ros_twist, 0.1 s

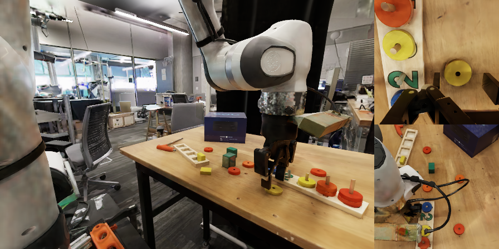R 465 -142 29, 1 0 -100, -100 10 -1, 53. Camera 64 -299 254, 62 75 -21, 77 -64 -2

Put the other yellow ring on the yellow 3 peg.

twist: {linear: {x: 0.007, y: 0.006, z: -0.024}, angular: {x: 0.00, y: 0.00, z: 0.00}}
gripper: {position: 0.054}
